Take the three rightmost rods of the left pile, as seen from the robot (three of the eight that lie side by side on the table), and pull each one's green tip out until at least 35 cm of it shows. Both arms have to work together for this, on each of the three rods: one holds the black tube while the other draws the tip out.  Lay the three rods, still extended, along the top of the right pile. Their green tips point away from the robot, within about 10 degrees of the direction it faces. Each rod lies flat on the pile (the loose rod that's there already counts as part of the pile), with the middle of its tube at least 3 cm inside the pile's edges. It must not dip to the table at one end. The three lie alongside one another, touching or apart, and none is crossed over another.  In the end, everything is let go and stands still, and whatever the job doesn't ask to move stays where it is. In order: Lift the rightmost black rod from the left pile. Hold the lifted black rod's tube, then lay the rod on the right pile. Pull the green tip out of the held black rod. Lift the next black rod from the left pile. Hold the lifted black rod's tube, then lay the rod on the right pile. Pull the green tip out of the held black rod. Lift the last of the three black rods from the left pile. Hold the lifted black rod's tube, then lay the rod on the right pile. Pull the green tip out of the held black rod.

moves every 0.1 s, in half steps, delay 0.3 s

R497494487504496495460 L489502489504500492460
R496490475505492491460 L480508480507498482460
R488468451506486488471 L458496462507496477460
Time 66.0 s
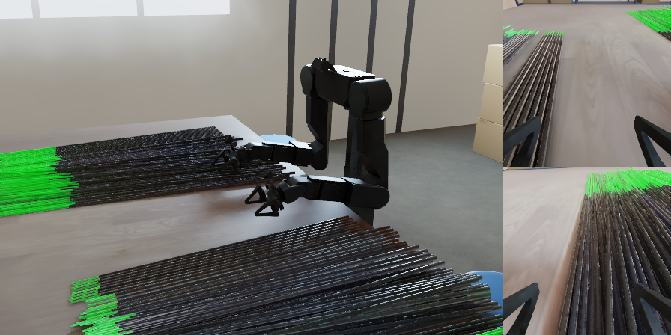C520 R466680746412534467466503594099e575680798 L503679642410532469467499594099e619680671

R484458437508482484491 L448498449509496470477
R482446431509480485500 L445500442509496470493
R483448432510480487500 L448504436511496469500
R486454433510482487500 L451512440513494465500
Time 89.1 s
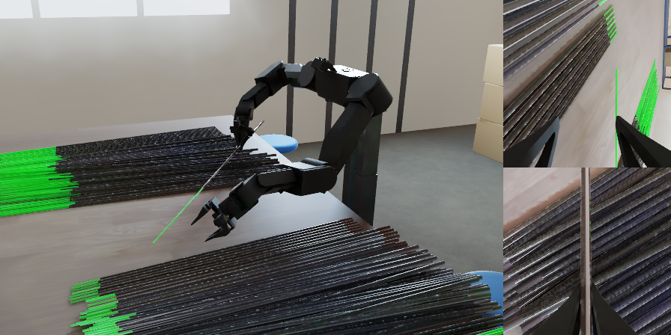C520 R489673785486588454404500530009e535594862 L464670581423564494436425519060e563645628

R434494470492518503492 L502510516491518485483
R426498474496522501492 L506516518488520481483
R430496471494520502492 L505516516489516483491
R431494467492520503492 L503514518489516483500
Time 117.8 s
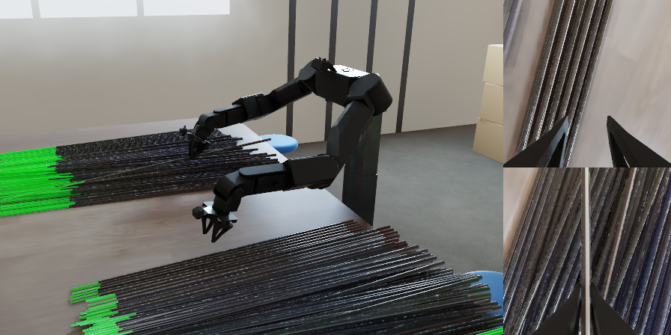C520 R437677766458587474446500584009e511626834 L471682595463593501436474573041e562635621

R438504469498518501492e468518433 L505514519484518489500
R438512472496520501492 L506520518481520489500
R437508478498520501492 L505518519484520492500
R454508483498512501492 L508532517489512493500
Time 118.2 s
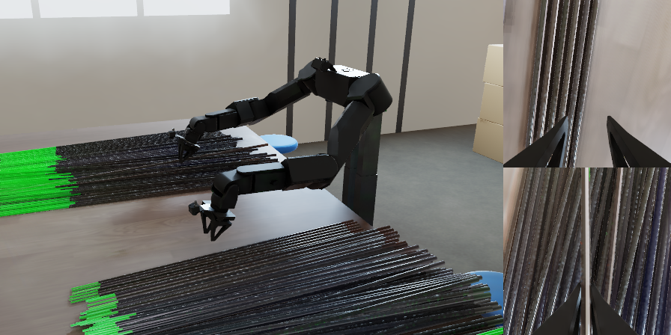C520 R426680762456587480457499590009e505630823 L471683598469595495445486582041e561634621

R472514486498506501492 L514544512494506495500
R483518491 L516550511496506495500
R486514488 L513544513498506494500
R486508485498502501492 L509534511496504495500
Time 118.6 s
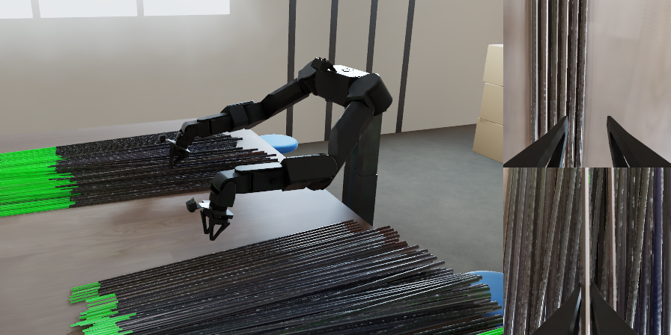C520 R417684759453587484467500595009e501631813 L471685600471595490453495588041e561635622

R486504485 L509530511
R487500483 L510532513
R488496484 L508534514499504496500e500504503
R488496484 L507530512499504496500
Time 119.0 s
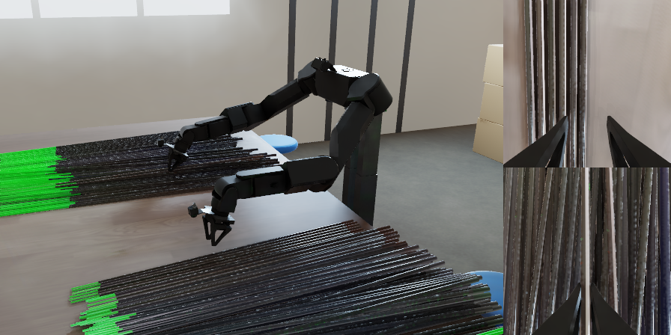C520 R415688759454587485470500595009e500633811 L472689600472595488455498589041e562636622

R488496484 L509526508498504494500
R489494483 L506516505
R492488483 L505514506
R492486483 L503512508
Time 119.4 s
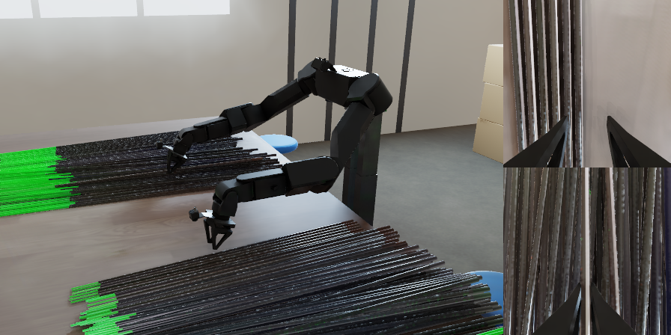C520 R414691759454587485470500595009e500633809 L473693602472595488456498590041e562637622

R492484483 L503512508
R492486483 L503512508
R493486485 L503512508
R495488486 L504512505
R498494494 L505510504
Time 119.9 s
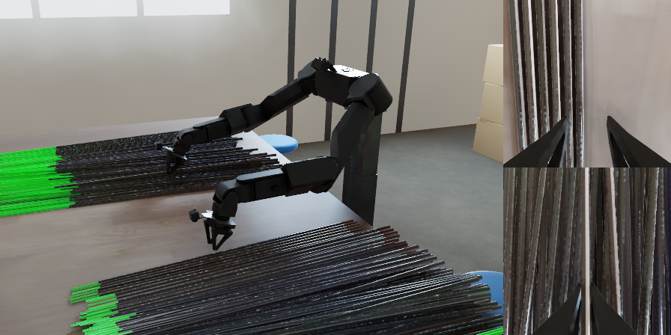C520 R414691759454587486470500595009e499633808 L473694602473595488456499590041e562637622

R499498496 L502508503
L498502504
L497498502
L496498505
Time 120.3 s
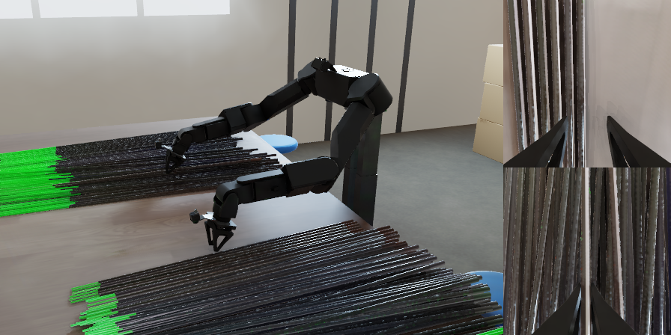C520 R413690757453587485470500595009e499632807 L474695602474596488456500590041e562637622

L495498504
L495498504
hold
hold
hold
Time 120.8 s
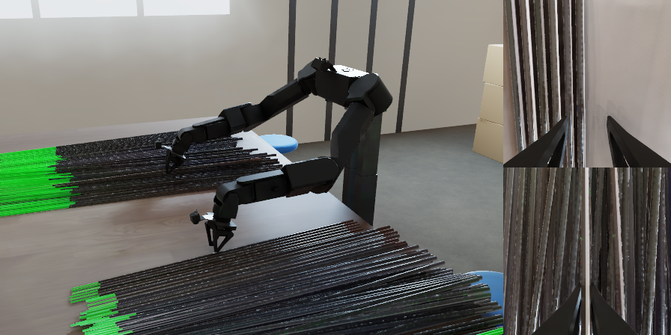C520 R413689757453587485469500595009e499632807 L474695602474596488457500590041e562637623

hold
R504504502
R507510502
R510514503
R513522507
R513522507
R519528508
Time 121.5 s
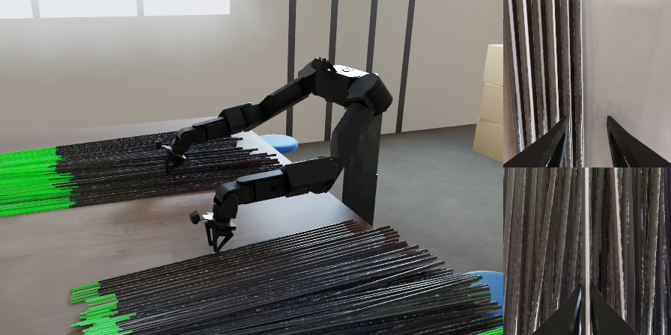C520 R412689757452587484469500595009e499633807 L474695602474596488457500590041e562637623

R520530510
R519526508
R519524508
R517522509
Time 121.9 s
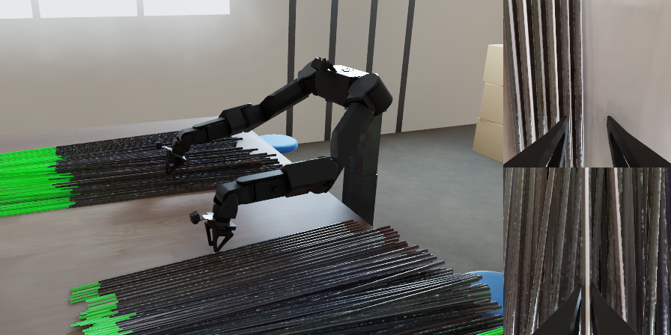C520 R413691757452586485470500595009e499633807 L474695602474596488457500590041e562637623

R519524511
R519524511
R520526512
R500500500500500500492
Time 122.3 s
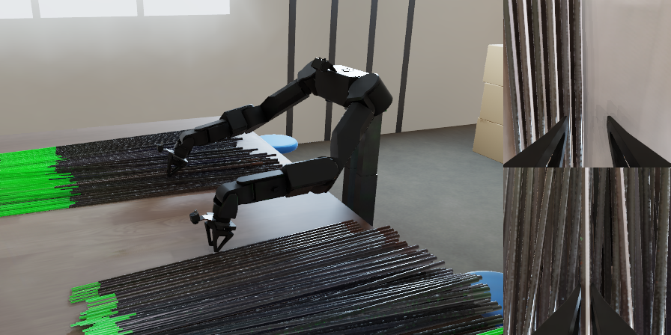C520 R414693757452586484469500595009e500634808 L474695602474596488457500590041e562637623

R500500500
R499500506
R502502503
R502502503500500500516 L503502500500500500489
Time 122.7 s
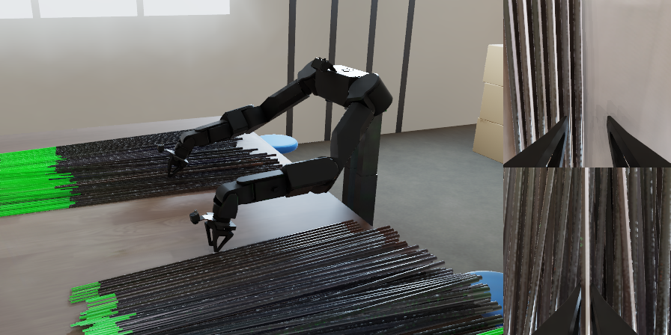C520 R415693757451586484469500595009e500635808 L474695602474596488457500590041e562637623

R502502503500500500516 L503502500500500500489
R501504504500500500514 L504504502500500500494
R501504504 L508510501
R502504506 L508512501
R502504506 L512516503500500497500
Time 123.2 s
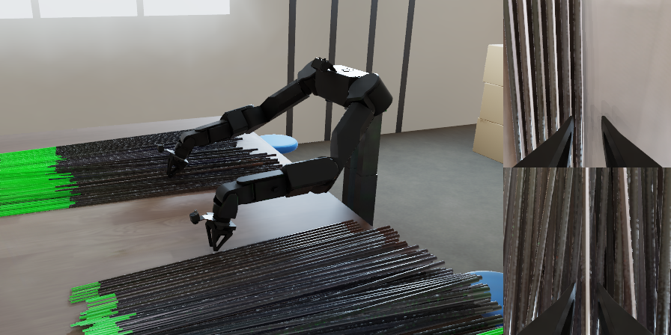C520 R415693756451586484469500595023e500635808 L474695602474596488457500590029e562637623

R501502504 L511514504
L510512503
L510514503500500497500
L510514503
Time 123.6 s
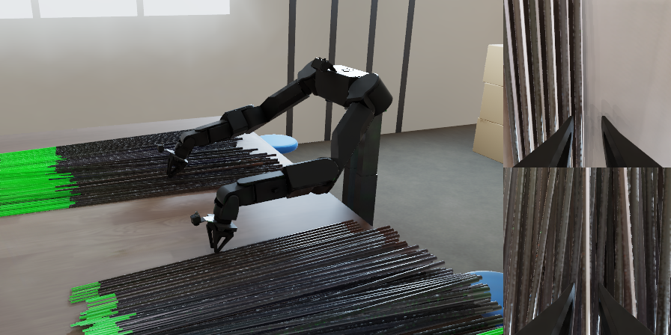C520 R415693756451586484469500595024e500635808 L475697603475596488457500590030e562638623

L508510501
L511514504502500496500
L512516503
L510512503
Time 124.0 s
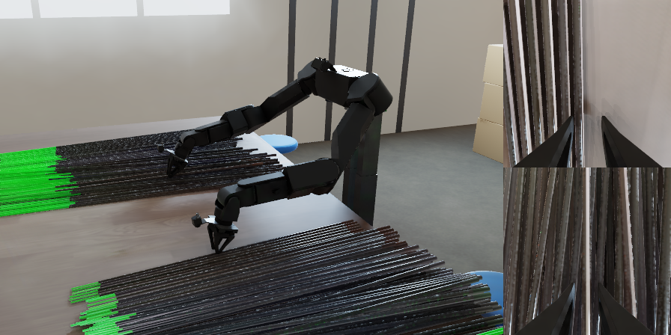C520 R415693756451586484469500595024e500635808 L476699603475596488457500590030e563638623

L512514503
L514518505
L511516504
R500500500 L500500500500500500500
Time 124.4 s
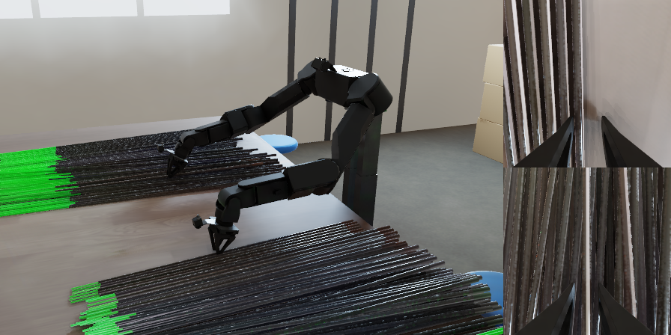C520 R415693756451586484469500595024e500635808 L477700603476596488457500590030e563639623

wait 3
L500498500500500500471
L500500500500500500471
L500500500500500500485
L500500500500500500493
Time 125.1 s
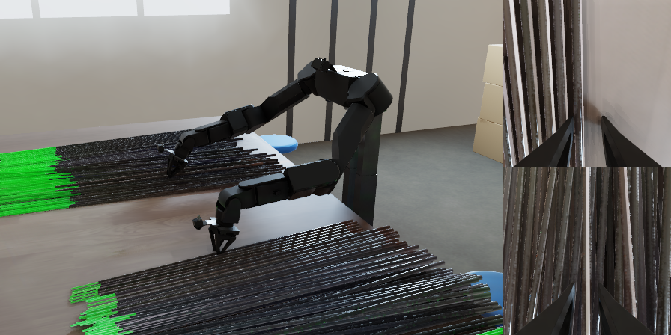C520 R415693756451586484469500595024e500635808 L477700603476596488457500590023e563639623

L498500501500500500493
L500500500500500500493
R500474500 L500478503
R500450500 L500456503
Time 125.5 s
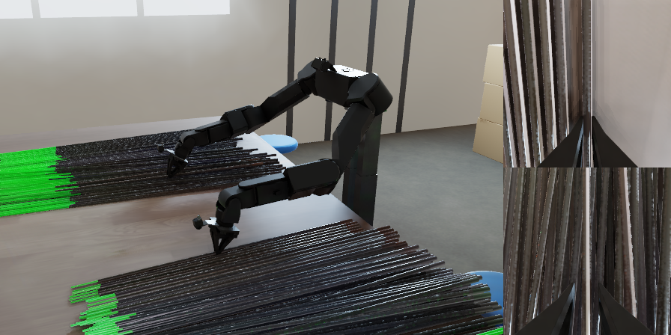C520 R415693756451586484469500595024e500635808 L477700603476596488457500590008e563639623

R508416481500494503500 L494424512505496506493
R514394466499488506500 L494406512509490508493
R517404441496480508500 L489424516513488513493
R523430429496478508500 L486454518515486516493
R535462435498480504500 L493474518515484513493
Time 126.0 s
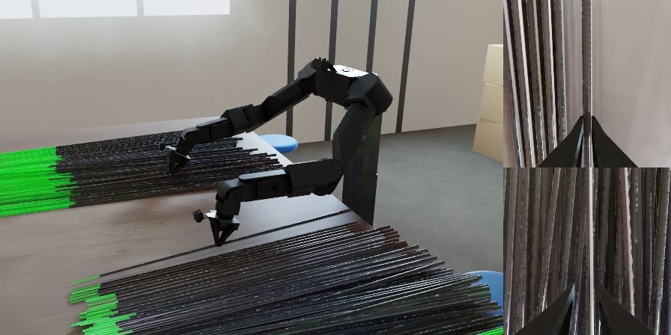C520 R418688755455588485468500595024e500634810 L478692606478597490454499589008e564639622

R541478433500480503532 L496486521514484512493
R542480430500480503532 L498496524516486511493e512508499
R544482423498478501520 L496496531517488512493e510508500
R547484413498476501500e498518468 L496490521509488511493
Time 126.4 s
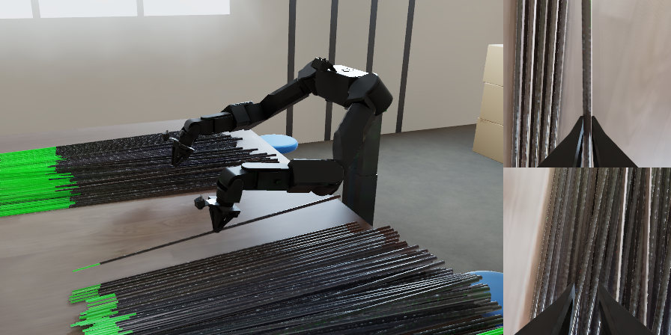C520 R423677745455586478457500590030e499632811 L476683608471596495445487583008e566639621

R548484412498476501500e499520466 L499492518513486513493
R551484412494478499500 L499494521515486513493
R550488421496478498500 L497492525515486513493
R550490424497480500500 L492490532517486515493
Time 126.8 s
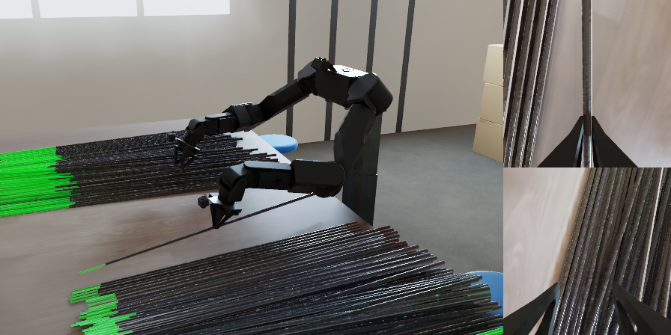C520 R430674733457586474446498584055e499633808 L475682613464593501439475575008e568641622

R550490421498478501500 L490490533515486516493e509520511
R552484417498476501500 L493490531514486515493e511520511
R549484419498478501500 L497490522510488513493
R546480422498478501500 L496492524512486516493
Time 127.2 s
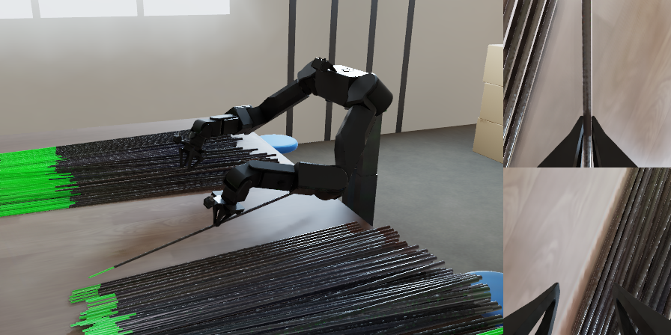C520 R438672721461586468436500577055e498635802 L475681616456590506434463565008e570646624

R544474420497478502500 L495492529515486516493
R541470420497478502500 L496490531515486516493
R544472420497478502500 L495488526512486516493
R546474419497478502500 L495488526511486517493
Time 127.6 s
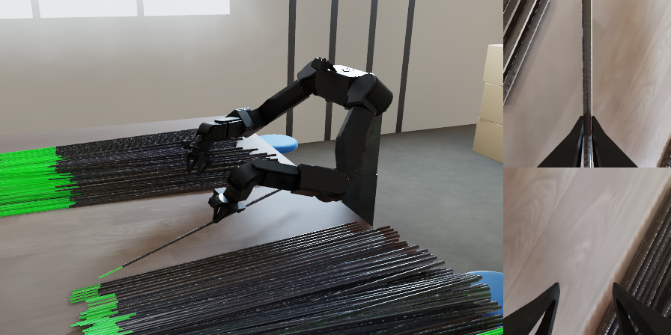C520 R448673708467587464426500568055e498636796 L474680620447585507431453555008e572650627

R547476420498478501500 L494490528513486517493
R546476422500478503500 L495492529513486517493
R541474423498478504500 L497490525511484517493
R541476425498480501500 L497488525512484519493
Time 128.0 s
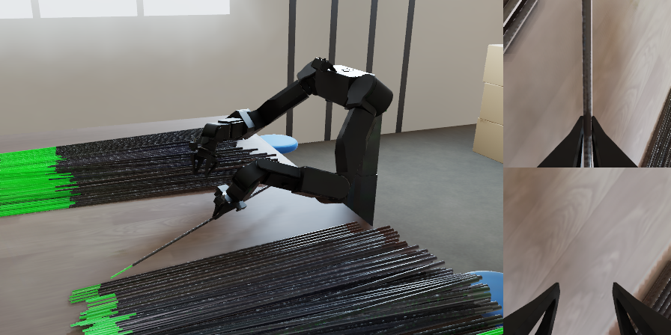C520 R456670695472587459418500557055e496636788 L473678624439579506431443545008e574656632

R539482429500482500500 L497488525512486519493
R539484429500482500500 L498490524511486517493
R539484429500480500500 L500492523511484517493
R539482429500480500500 L498492524512484519493
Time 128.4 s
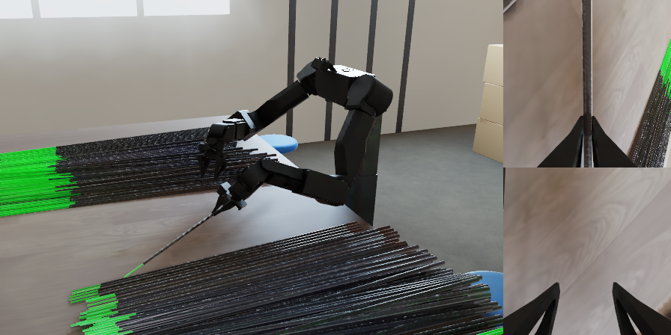C520 R465667682477586455411500545055e495635779 L472677628430571504434433534008e575662640

R537492431500482500500 L500492526512484519493
R537502431500484500500 L500492523509484518493
R535510437500486500500 L500490520508486517493
R521504461500490500500 L501494514506492511493
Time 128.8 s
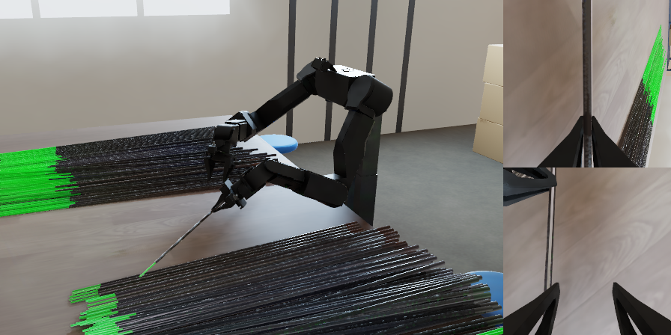C520 R473666669483586453405499533055e495633770 L471676633422562499439424524008e576668649

R505514484 L504496505505496506493
R494524495e498494494 L505498496
R495532496e499498493 L505500496
R499530498 L503502498
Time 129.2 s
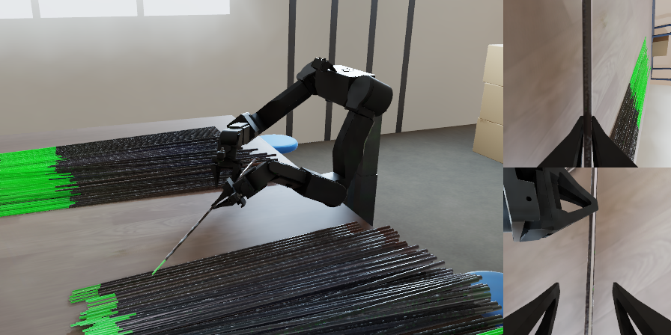C520 R479668660488586451403500524055e496633762 L471675636417556496445419517008e577672657

R498522497 L503502498
R502520496
R505522496
R508524497
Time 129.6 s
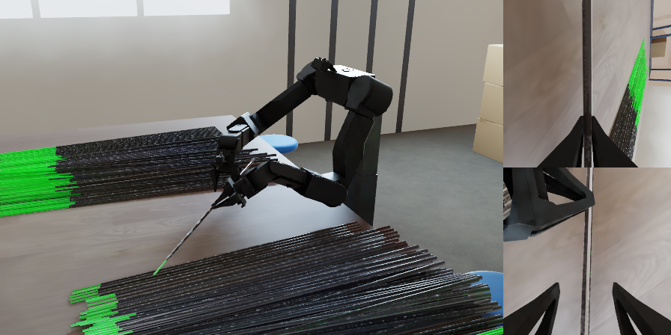C520 R478672660487586451403499524055e496633761 L471674636417555496445418516008e577672657

R509526495
R511524494
R509516493
R509510493
